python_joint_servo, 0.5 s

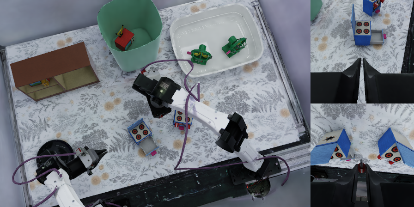R joints 43 128 126 -83 0 39, 300 4 145, 9 6 -99, 7 -100 -5, 14. L joints 25 78 48 -80 72 109, 214 236 162, 31 -91 -29, -95 -32 0, 4. Camera 57 88 1387, 22 -6 -97, -27 -96 0
right.servo_j([0.753, 2.229, 2.207, -1.441, 0.002, 0.682])
right.gripper.move(0.014)
left.servo_j([0.429, 1.358, 0.839, -1.389, 1.257, 1.908])
left.gripper.move(0.004)

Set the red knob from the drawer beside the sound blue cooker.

right.servo_j([0.731, 2.317, 2.041, -1.248, 0.018, 0.946])
right.gripper.move(0.000)
left.gripper.move(0.003)
